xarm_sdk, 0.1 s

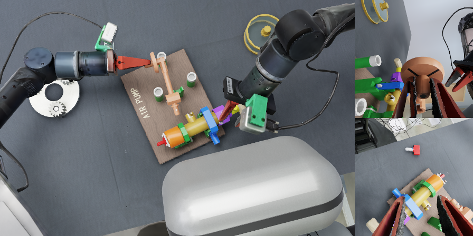R 274 -70 245, -37 52 -77, 48 82 32, 29. L 453 73 181, -21 -97 -8, -23 -3 97, 14. Camera 166 75 1037, 17 -5 -98, -26 -96 0
right.set_servo_cartesian([273.9, -69.7, 244.7, 157.2, -33.1, 162.7])
right.set_gripper_position(271)
left.set_servo_cartesian([452.7, 73.2, 181.0, 94.7, -12.4, -13.2])
left.set_gripper_position(130)

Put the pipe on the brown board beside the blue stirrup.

right.set_servo_cartesian([274.0, -69.6, 244.7, 157.2, -33.1, 162.7])
right.set_gripper_position(278)
left.set_servo_cartesian([460.1, 61.5, 122.0, 90.8, -3.5, -7.2])
left.set_gripper_position(0)
